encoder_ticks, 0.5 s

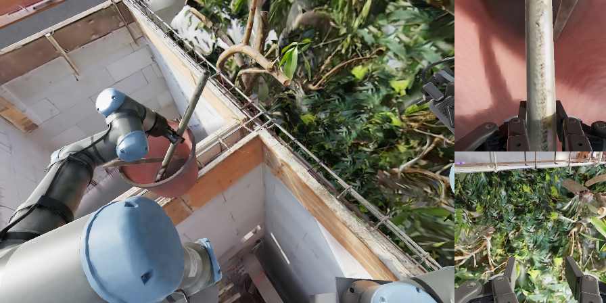R joints -73 -55 -111 -78 81 -113, 379 -371 421, 46 -1 -89, 71 61 36, 51. L joints -62 -85 -123 -55 69 -110, 494 304 178, 27 -27 -93, 70 71 0, 28. Camera 7 -8 861, 52 15 -84, 8 -99 -13
1217,1425,781,1164,2975,761,51,1337,1085,644,1421,2834,800,28

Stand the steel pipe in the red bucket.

1217,1425,781,1164,2975,761,50,1337,1085,645,1418,2834,800,50
